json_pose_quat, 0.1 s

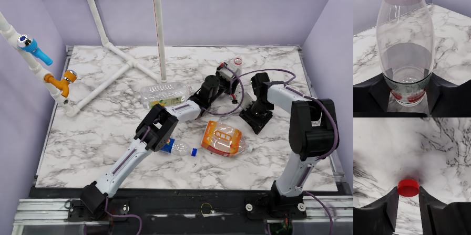R 308 -294 20, 5 4 -100, 73 -68 1, 31. L 540 -219 54, 72 -70 0, -70 -72 0, 49. Camera -168 40 957, 49 -1 -87, -1 -100 0
{"right": {"position": [0.308, -0.294, 0.020], "rotation": [0.008, -0.916, -0.400, -0.032], "gripper": 0.031}, "left": {"position": [0.540, -0.219, 0.054], "rotation": [0.267, 0.656, -0.266, 0.653], "gripper": 0.049}}

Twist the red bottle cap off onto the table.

{"right": {"position": [0.293, -0.302, 0.016], "rotation": [0.002, -0.920, -0.393, 0.001], "gripper": 0.000}, "left": {"position": [0.539, -0.219, 0.051], "rotation": [0.270, 0.657, -0.261, 0.654], "gripper": 0.007}}
